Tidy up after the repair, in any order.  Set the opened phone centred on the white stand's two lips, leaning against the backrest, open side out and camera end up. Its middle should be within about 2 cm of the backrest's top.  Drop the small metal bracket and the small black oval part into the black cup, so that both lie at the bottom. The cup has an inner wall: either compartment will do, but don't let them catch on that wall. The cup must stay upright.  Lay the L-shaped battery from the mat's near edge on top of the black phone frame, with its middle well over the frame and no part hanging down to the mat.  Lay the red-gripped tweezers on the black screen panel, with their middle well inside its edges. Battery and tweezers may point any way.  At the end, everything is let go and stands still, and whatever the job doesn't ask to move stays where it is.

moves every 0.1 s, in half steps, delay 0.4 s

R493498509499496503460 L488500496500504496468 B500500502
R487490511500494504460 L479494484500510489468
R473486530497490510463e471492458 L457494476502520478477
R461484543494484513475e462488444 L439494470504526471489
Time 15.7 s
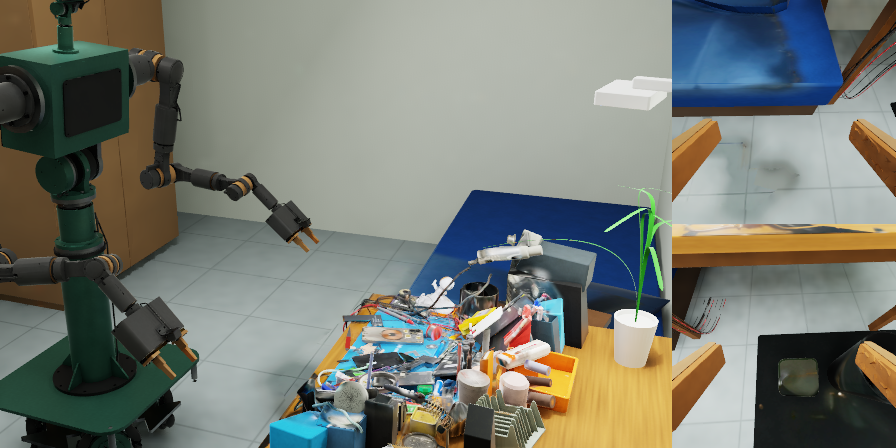C520 R418716615568568471462498407072e295678657 L479726819570567474465499406072e358682870 E500536

R448484554494478517486 L417502468504530466500
R441480565495476521500 L405498459504536460500
R441480570495476521500e479482450 L401498459506538459500
R442480572495474521500e483476440 L400502461506538459500
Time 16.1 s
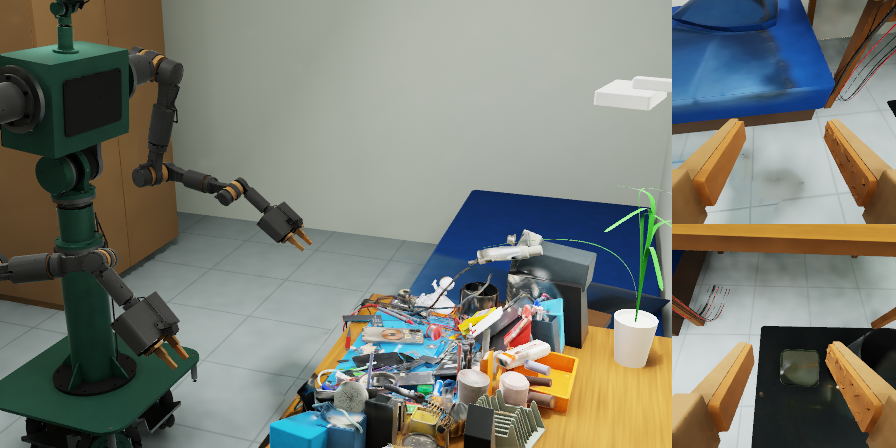C520 R413716622565572475469495405034e291678654 L473726816574558467456506410043e349681873 E500536

R441480570493472522500 L402502462506536459500
R439478570493474522500 L402498462506536459500
R441480574493474522500e512482463 L404498462504536460500
R442480573495474521500e521476454 L406496461506536459500
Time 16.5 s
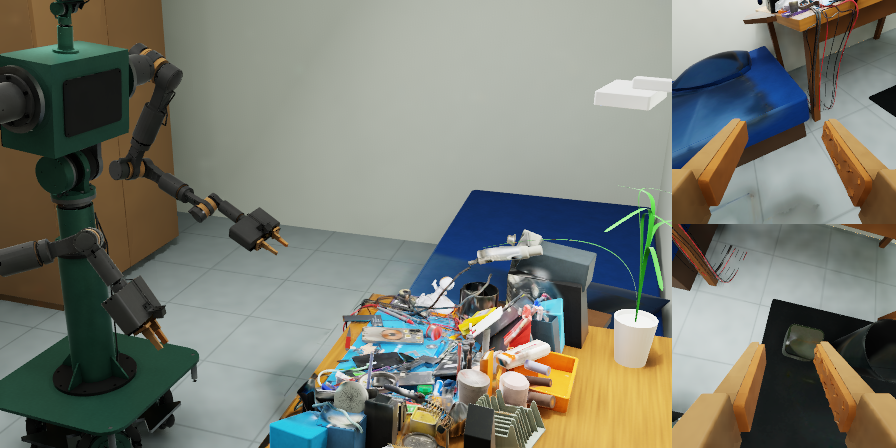C520 R400714638555582484489488401026e286675646 L453724807577536447438527427041e330678876 E500536

R442480573495474521500 L408492460505536457500
R444480571495474521500 L408496462505536457500
R442482573495474521500e542488486 L408494460505538457500
R443482575495474521500e552484484 L408494460505538457500
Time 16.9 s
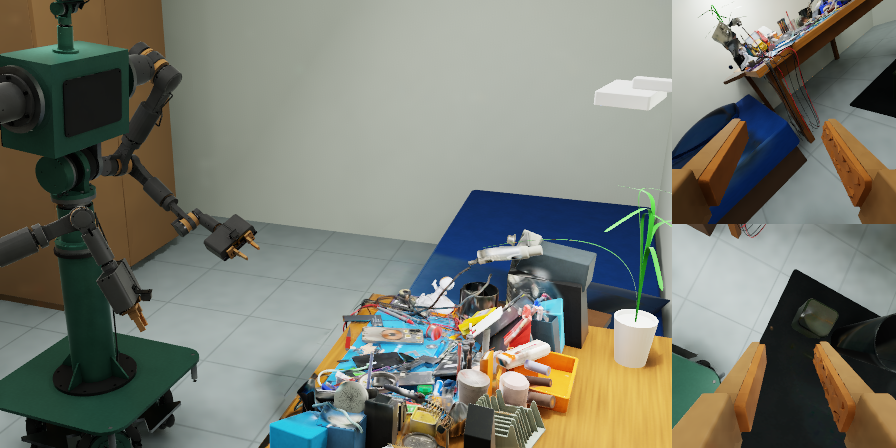C520 R385712655541591491513484402025e286673640 L431724798567515427432551448041e321675876 E500536

R444480573493472522500 L408492462503536458500
R443482575496474523500 L408494462505536457500
R442482578498474522500e559494520 L408494460504538455500
R442482578497474520500e565490518 L408494460505538457500
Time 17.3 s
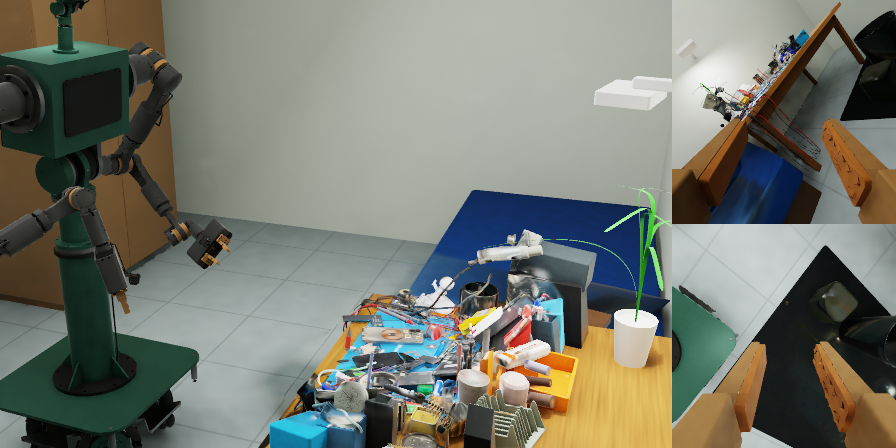C520 R371709672525597494535485408025e294671638 L409724790546500411441575470041e321675879 E500536

R442484573495474521500 L408494462505538457500
R443484575495474521500 L408492462503538456500
R451484568496478519500e551496545 L421494466503532463500
R460486558498482516500e549490533 L434492472503526469500
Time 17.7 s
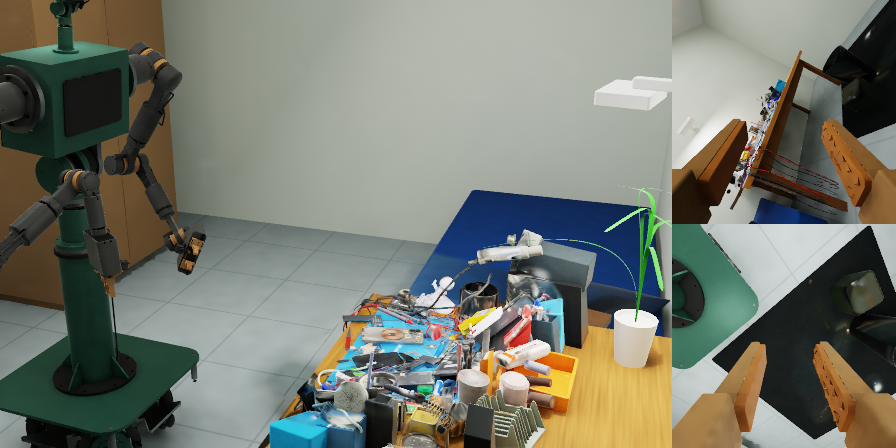C520 R357706688508599493555490417025e305670643 L388724782517495402462592488041e326676882 E500536

R475490535497488510500 L454492481502518478500
R484494525500492506500 L471492485501514485500
R494496511 L488494492499506492500
Re511492489 L501494497
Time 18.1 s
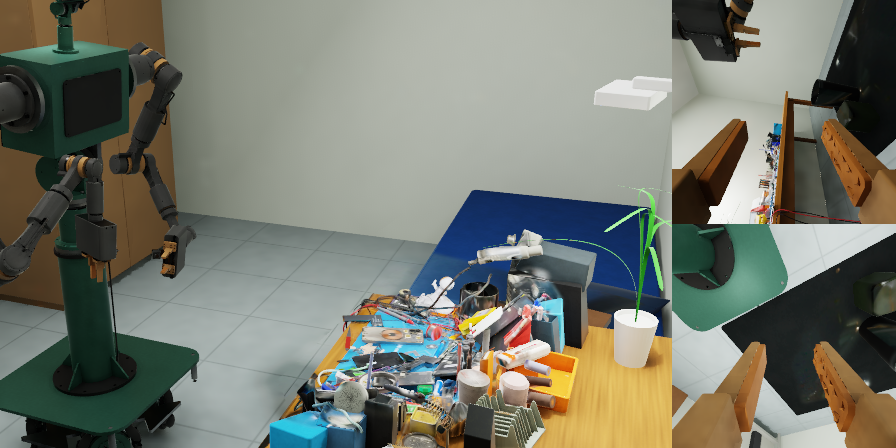C520 R344703704493599490571498429025e315670653 L368724774489498401489599499041e331677885 E500536

R503498497e510492488 L501494497
R505496496 L503494497
R503496497 L503494497
R503498497 L502496499
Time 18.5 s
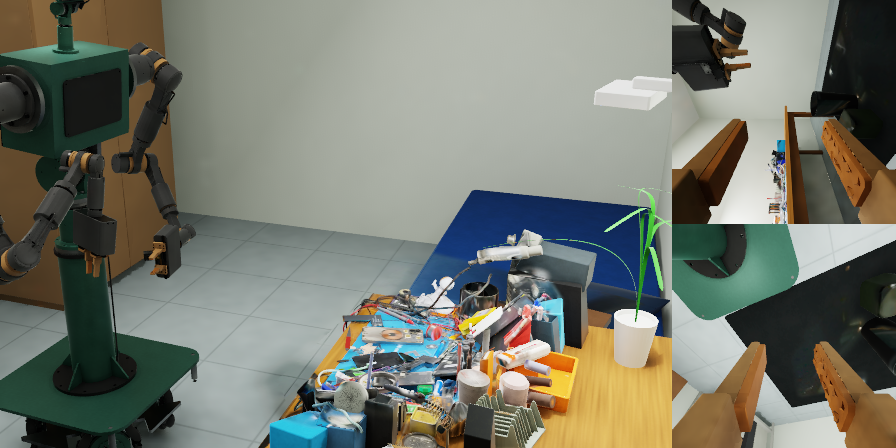C520 R340702709489599489575501433025e318670657 L362724772481501402499600501041e332677886 E500536

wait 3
B505498503
B509496506
B513494508
B516492509
B518491510
B518491510
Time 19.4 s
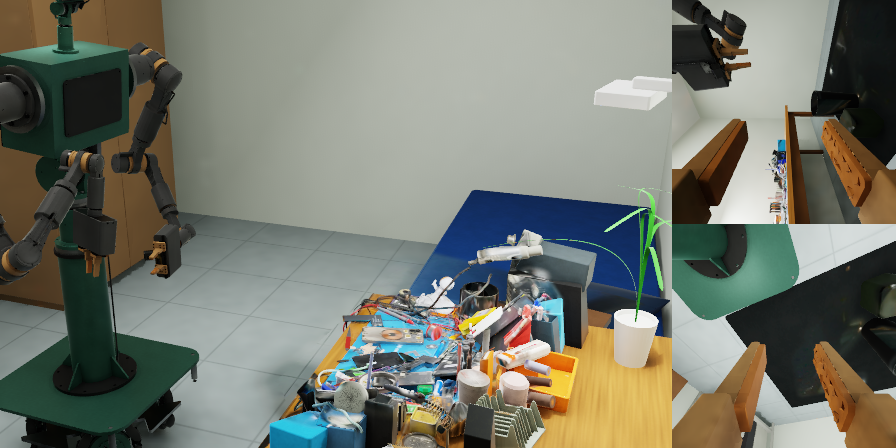C520 R341702709489599489575501434025e320669656 L363723772481501402499600501041e332677886 E500536

B518491510
B518491510
B518491510
B518491510
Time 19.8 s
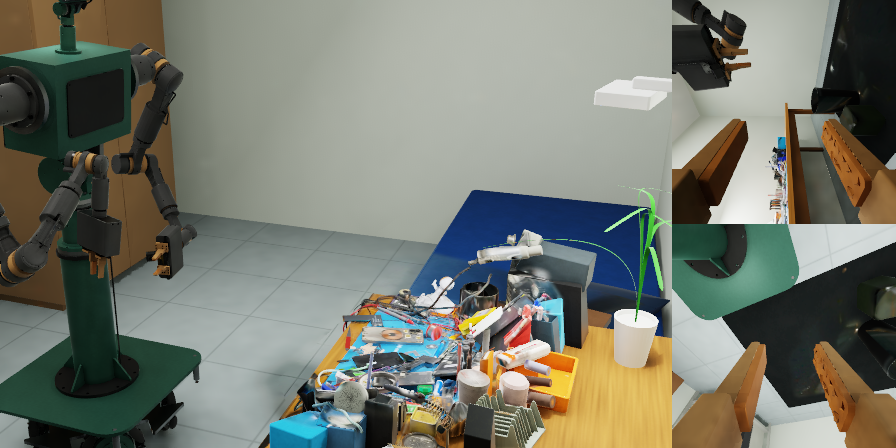C520 R345702706489599489576501435025e324669654 L366723770483501402499600501041e333677884 E500536

B518491509
B518491509
B518491510
B518492510
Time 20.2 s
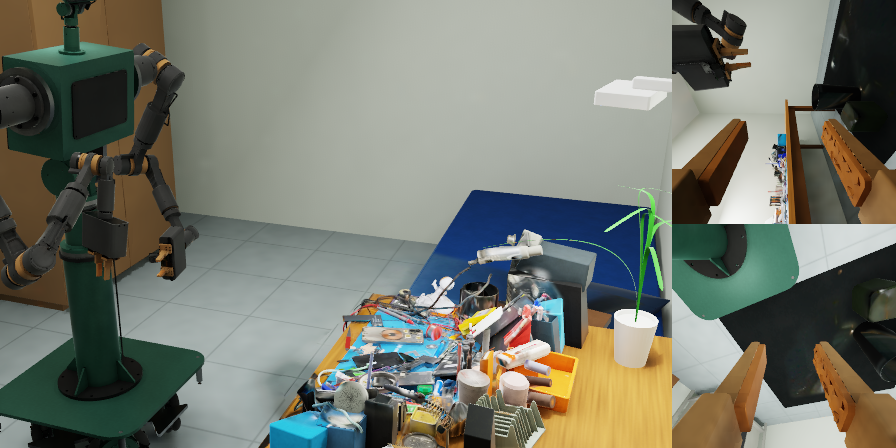C520 R349702703489599488577501436025e330669650 L369723767485500401499600501041e334677881 E500536

B517492510
B517492510
B517491510
B518491510
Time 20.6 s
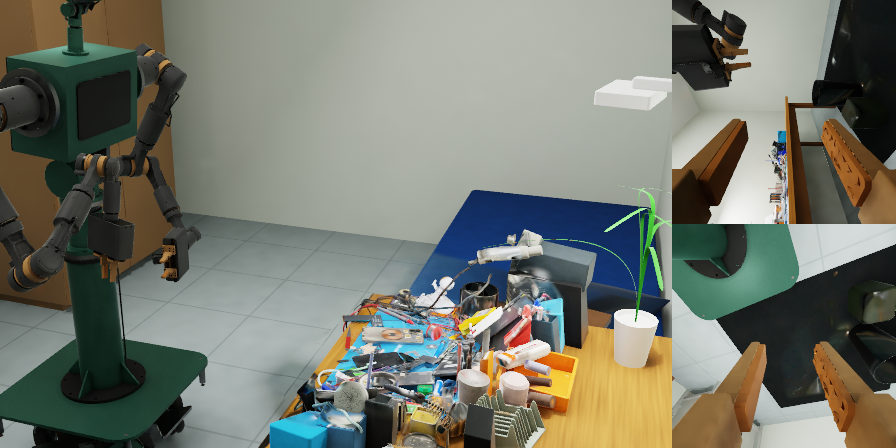C520 R354702700490599488578501438025e335669647 L372723765486500401499600501041e336677877 E500536

B518491510
B518491510
B518491509
B518491509
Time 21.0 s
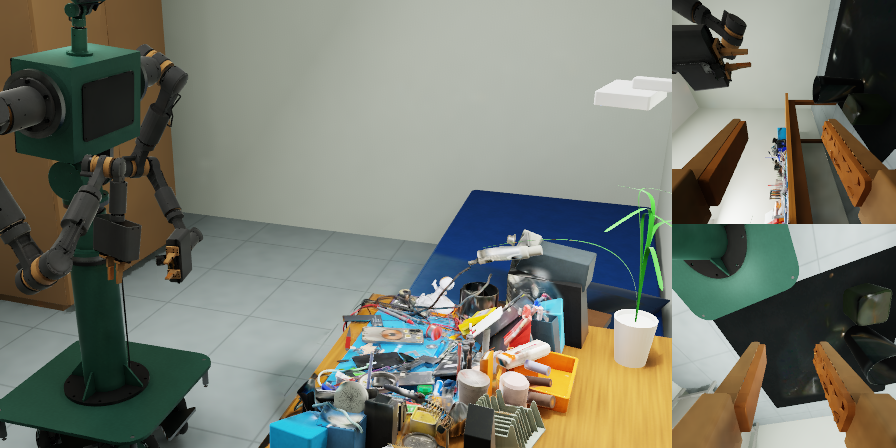C520 R359702698490599488579501439025e341669644 L376723762488500401499600501041e337677874 E500536

B518491510
B518491510
B518491510
B517491510
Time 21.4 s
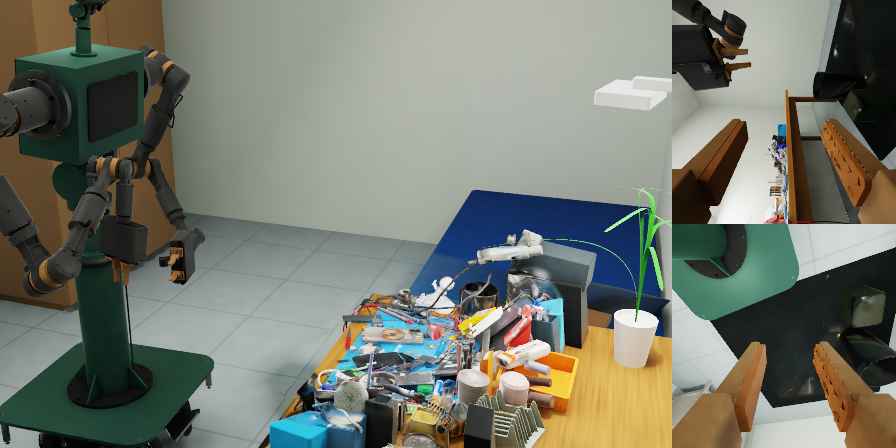C520 R363702695490599488580501441025e347669641 L379723760490500400499600501041e338677871 E500536

B517491510
B517491510
B518491510
B518491510
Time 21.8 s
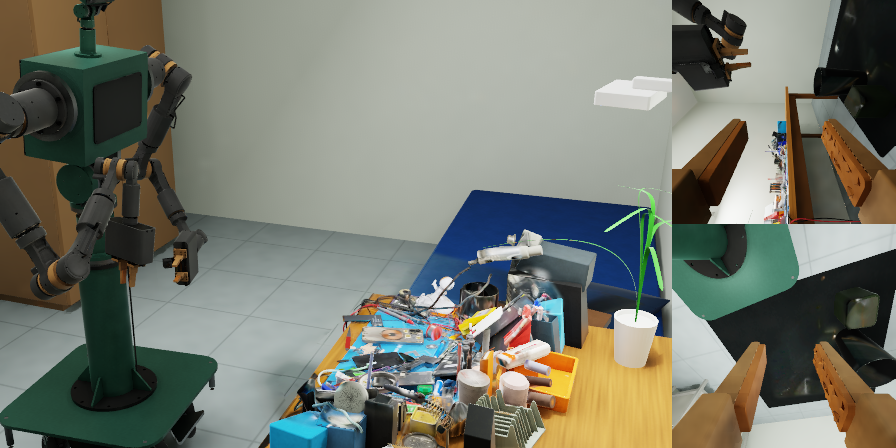C520 R368702692490599488582501442025e353669638 L383723758492500400499600501041e340677868 E500536

B518491510
B518491509
B517491509
B517491509
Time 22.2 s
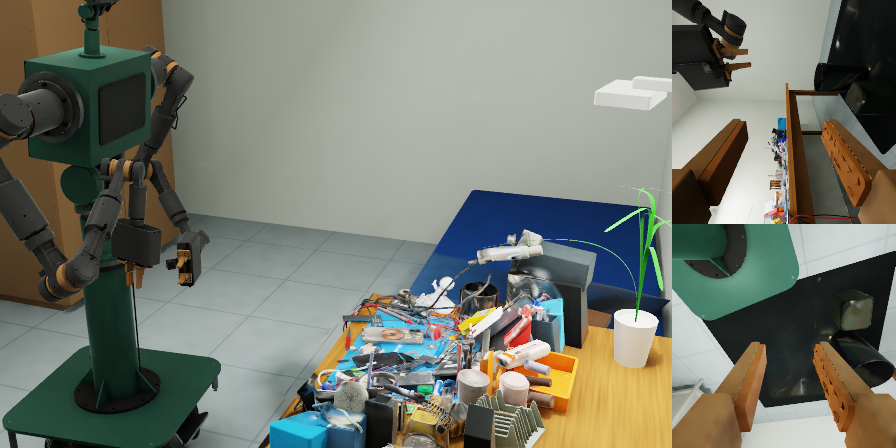C520 R373702690491599487583501444025e358669635 L386723756494500400499600501041e341677865 E500536

B517491510
B518491510
B518491510
B518491510
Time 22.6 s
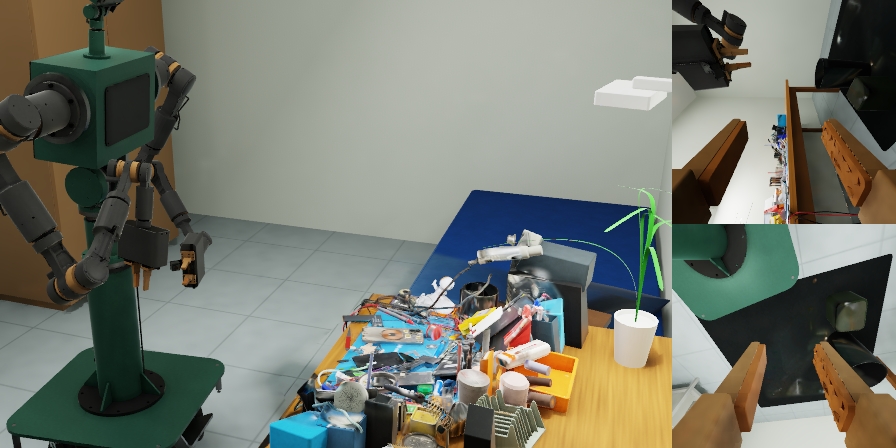C520 R378702687491599487584501445025e364669633 L390723753496500400499600501041e343677862 E500536

B518491509
B517492510
B517492510
B517491510
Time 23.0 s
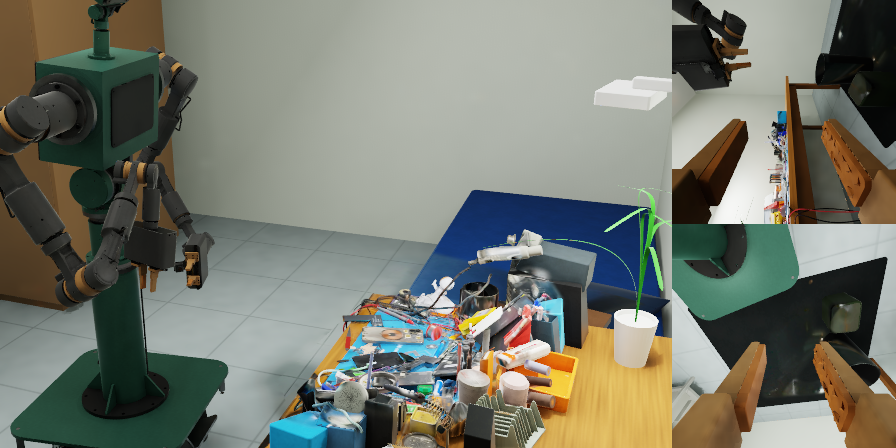C520 R383702685491599487585501447025e370669630 L394723751498500400499600501041e344677859 E500536

B518491510
B518491510
B518491509
B518491510
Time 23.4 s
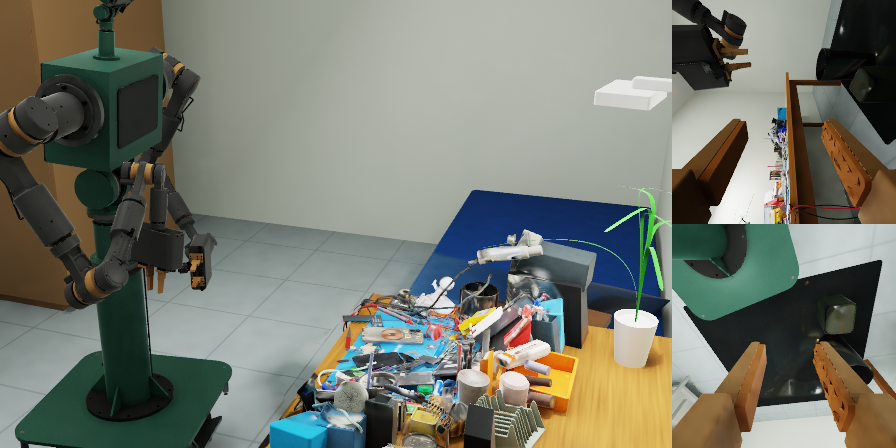C520 R388702683491599487586501448025e376669628 L397723749500500400499600500041e346677856 E500536

B517491510
B517491510
B517491510
B518491509
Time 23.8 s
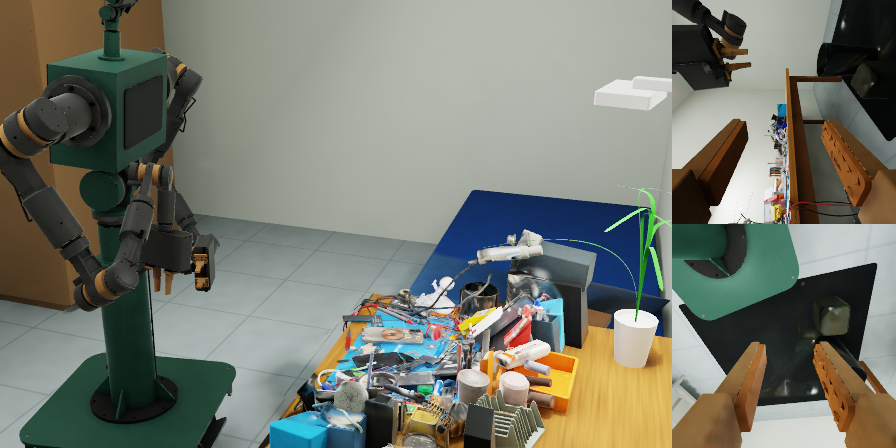C520 R393702681492599487587501450025e382669626 L401723747501500400499600500041e348677853 E500536

B518491510
B518491510
B518491510
B517491510
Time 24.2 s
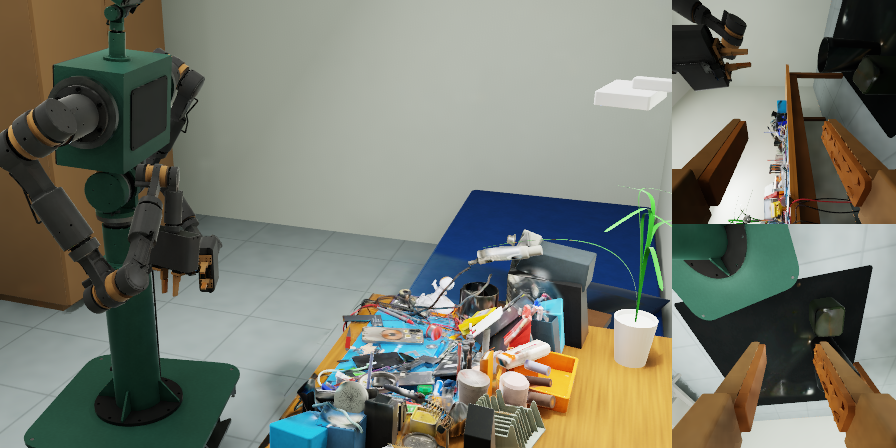C520 R398702679492599487588501452025e388669623 L405723746503500400499600500041e350677851 E500536

B517491510
B517491510
B517491509
B518491509
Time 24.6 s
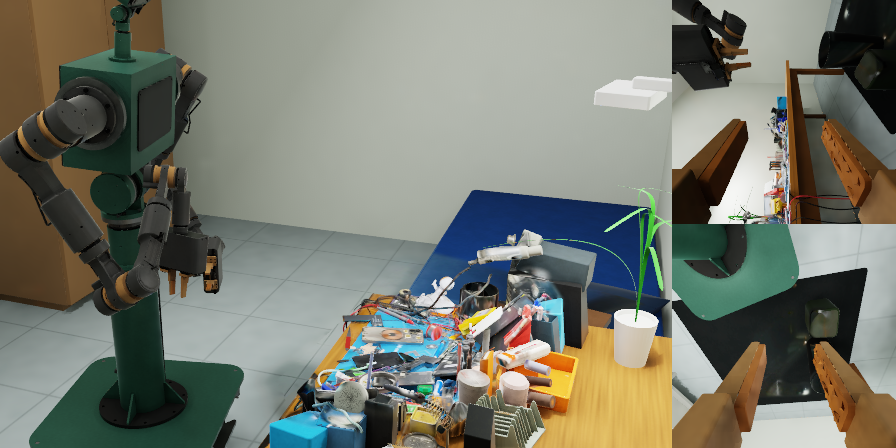C520 R403702677492599486588501453025e395669621 L409723744505500400499600500041e352677848 E500536

B518491510
B518491510
B518491510
B517491510
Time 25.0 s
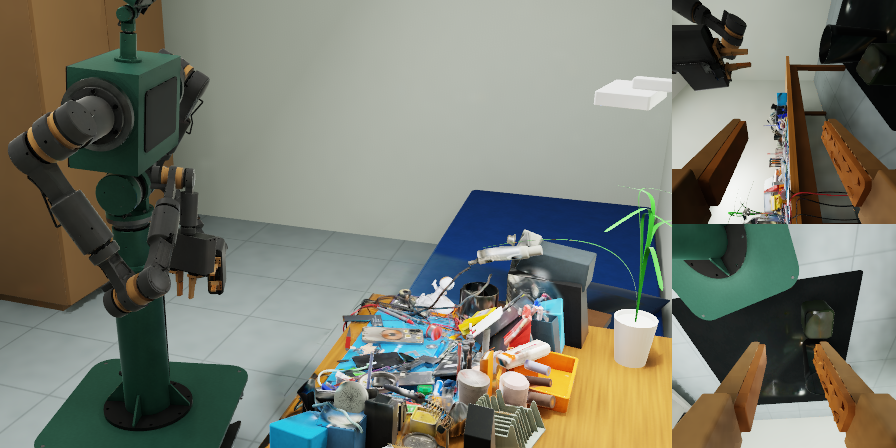C520 R408702675492599486589501455025e401669619 L413723742507500400499600500041e353677845 E500536

B517491510
B517491510
B517491509
B518491509
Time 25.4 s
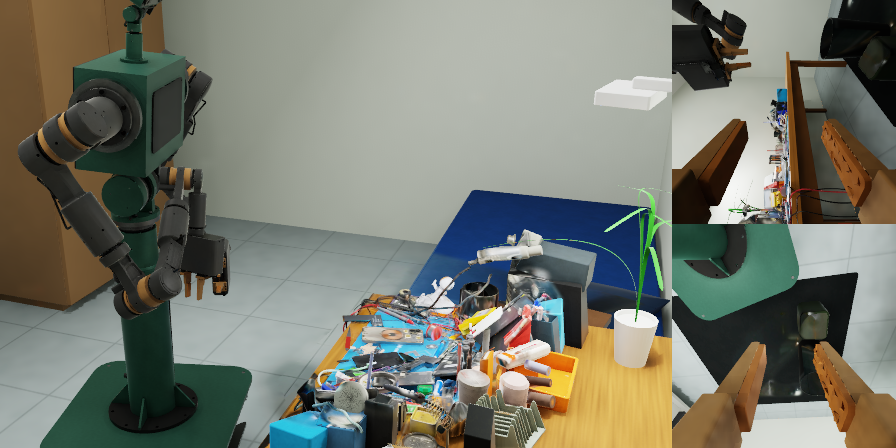C520 R413702674493599486590501457025e407669618 L417723741509500400499600500041e355677842 E500536

B518491510
B518491510
B517491510
B517491510
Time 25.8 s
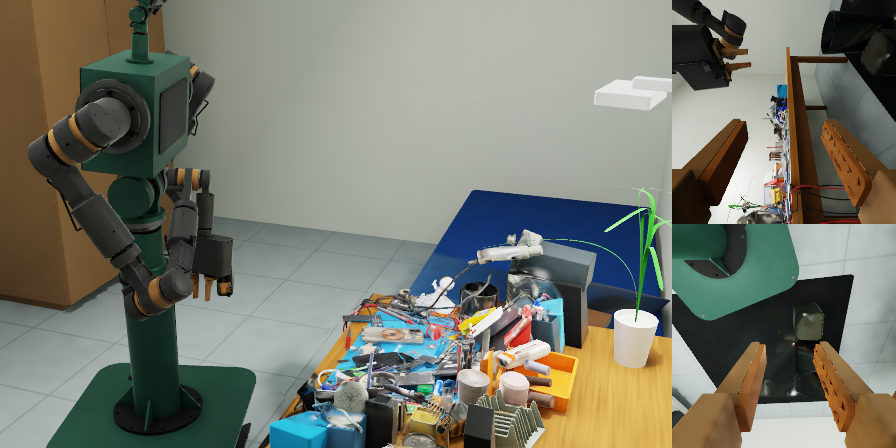C520 R418702672493599486591501458025e413669616 L420723739511500401499600500041e357677840 E500536

B517491510
B517491510
B517491509
B518491509
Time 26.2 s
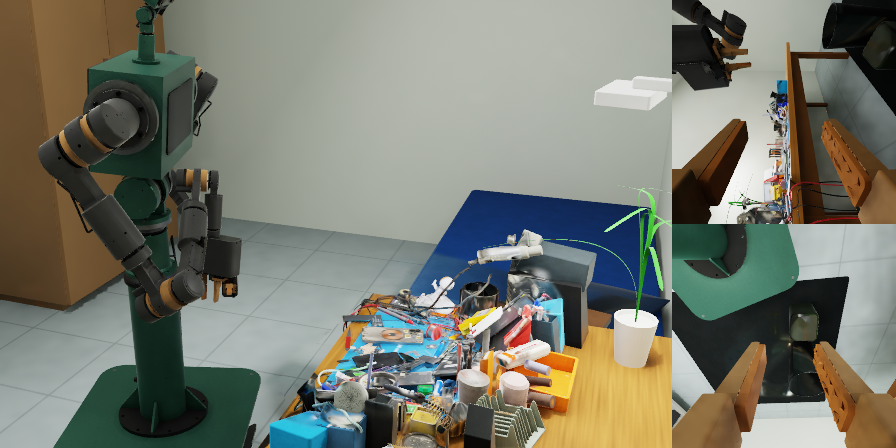C520 R423702671493599486592501460025e419669614 L424723738513500401499600500041e360677837 E500536

B518491510
B518491510
B517491510
B517491510
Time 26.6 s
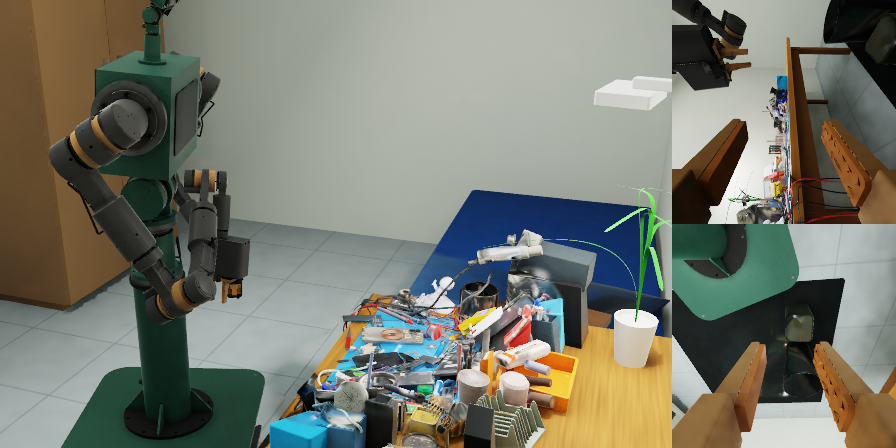C520 R429702669493599486592501462025e426669613 L428723736514500401499600500041e362677834 E500536

B517491510
B517491510
B518491510
B518491509
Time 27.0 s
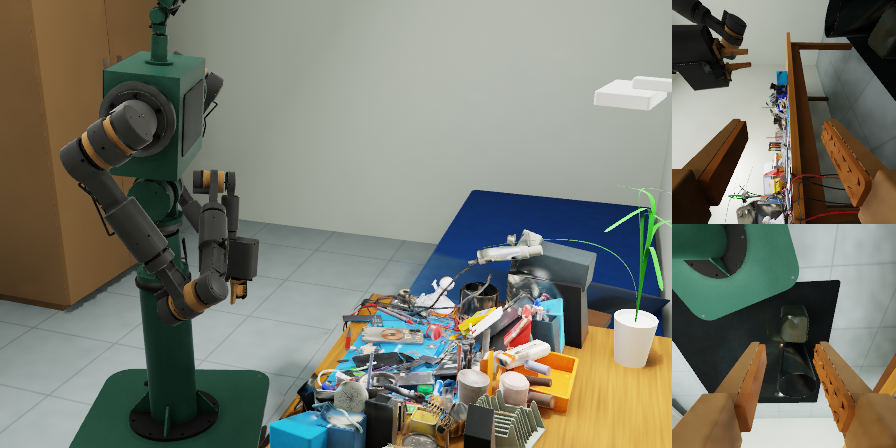C520 R434702668494599486593501464025e432669612 L432723735516500401499600500041e364677832 E500536

B517491509
B517491509
B517491510
B517491510
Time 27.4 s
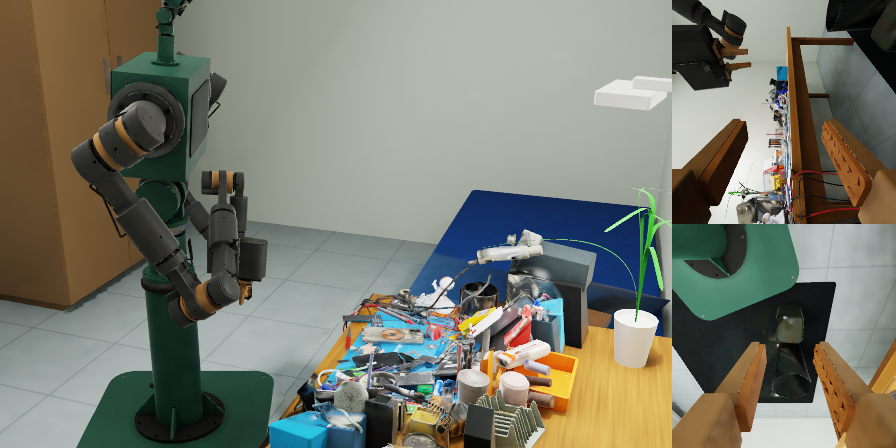C520 R439702667494599486594501465025e438669610 L436723734518500402499600500041e366677829 E500536

B518491510
B517490510
B517490510
B517490510
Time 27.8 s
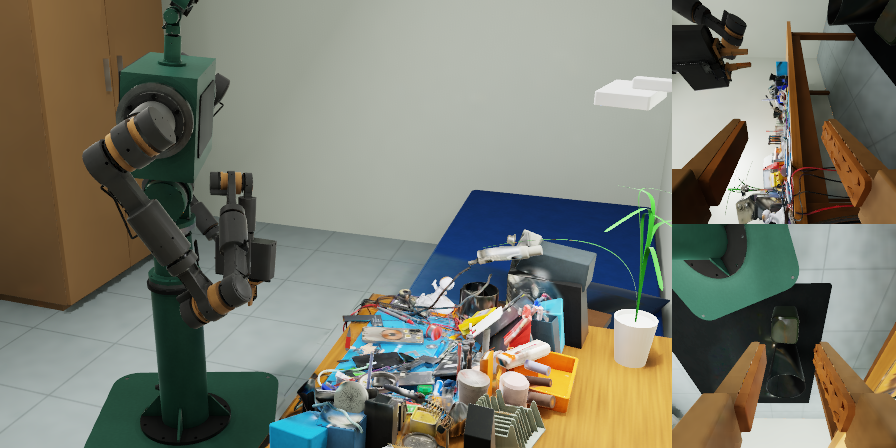C520 R444702666494599485594501467025e444669609 L440723733520500402499600500041e368677827 E500536

B517491510
B518491509
B518491510
B518491510
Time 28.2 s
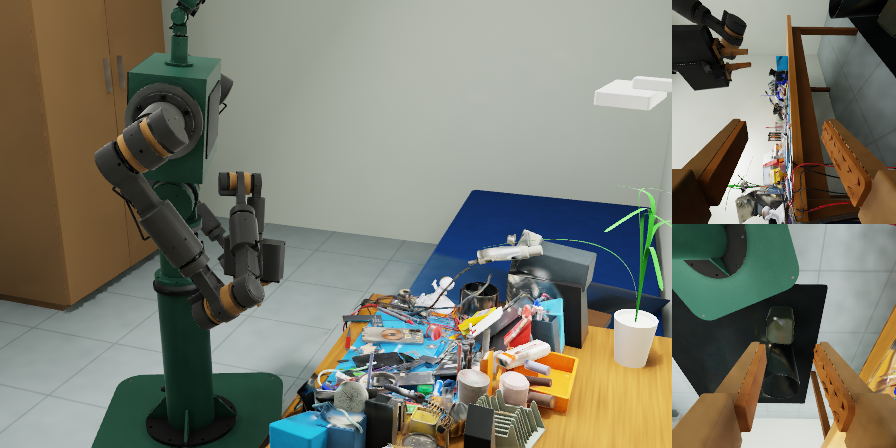C520 R450702665494599485595501469025e451669608 L444723732522500402499600500041e371677824 E500536

B517491510
B517491510
B517491509
B517491510
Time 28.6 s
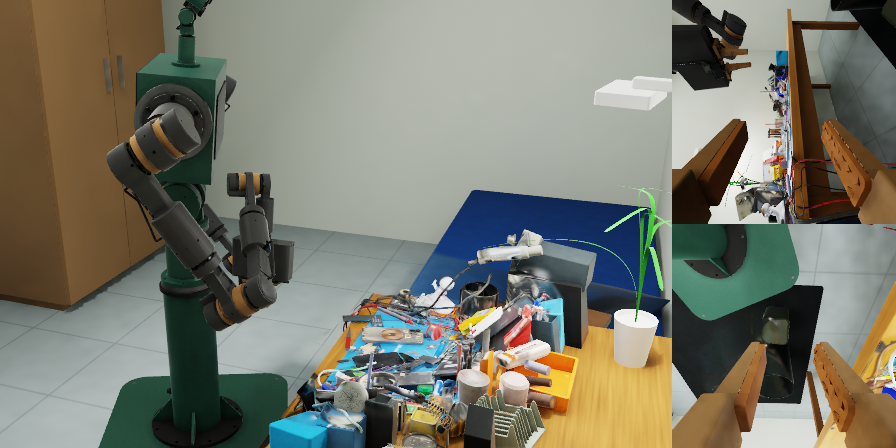C520 R455702664495599485596501471025e457669608 L449723731524500403499600500041e373677822 E500536

B517491510
B517491510
B518491510
B518491510
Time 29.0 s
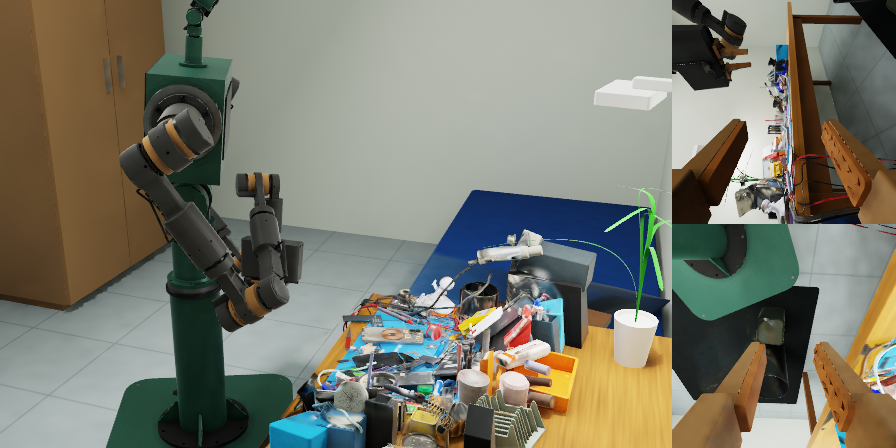C520 R460702663495599485596501472025e464669607 L453723730525500403499600500041e375677820 E500536

B518491510
B518491509
B517492510
B517492510
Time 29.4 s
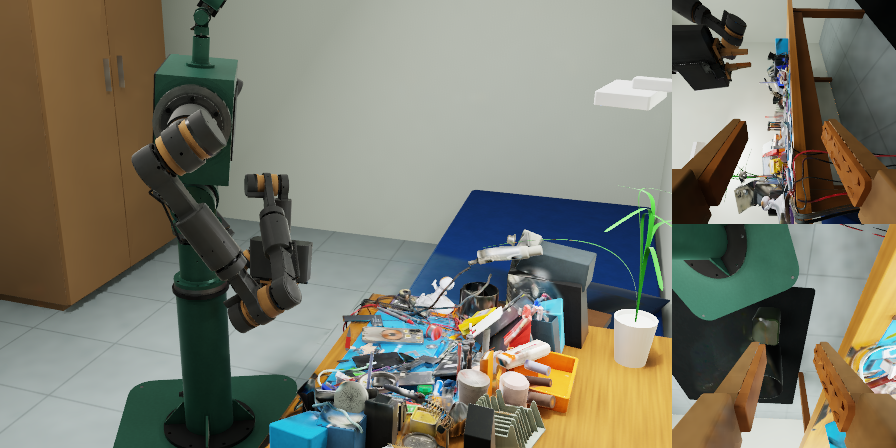C520 R466702662495599485597501474025e470669606 L457723729527500404499600500041e378677817 E500536

B517492510
B518492510
B518492510
B518492509
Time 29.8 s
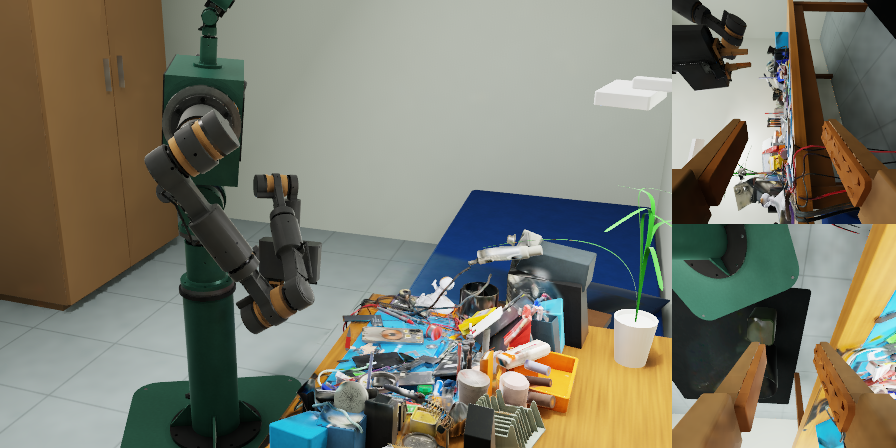C520 R471702662496599485597501476025e477669606 L461723728529500404499600500041e380677815 E500536

B518492509
B518492510
B518492510
B518493510
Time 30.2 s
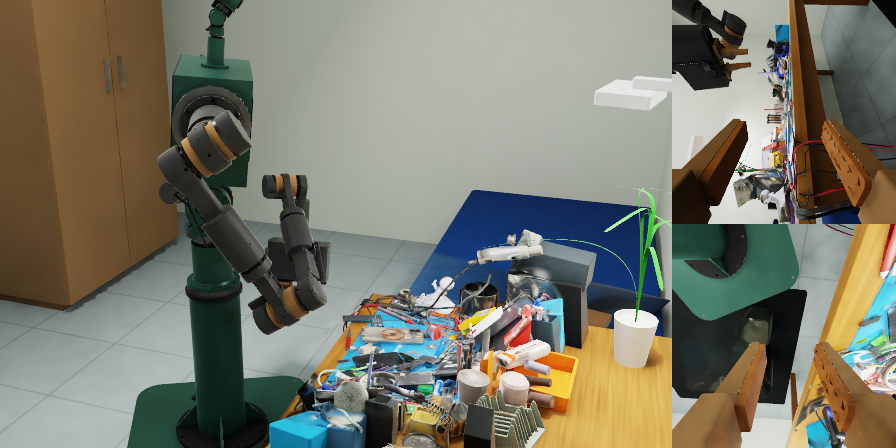C520 R476702661496599485598501478025e483669605 L465723727531500405499600500041e383677813 E500536

B518493510
B518493510
B518492510
B518492509
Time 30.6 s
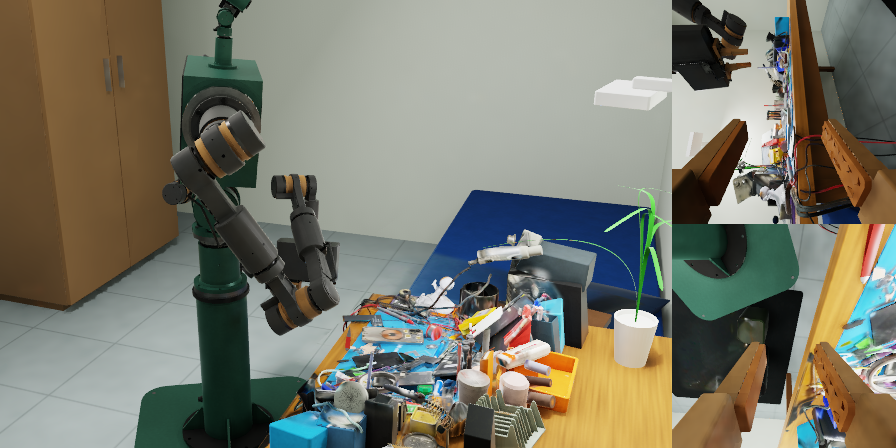C520 R482702661496599485598501480025e489669605 L469723727533500405499600500041e385677810 E500536

B518492509
B518492509
B518492510
B518492510
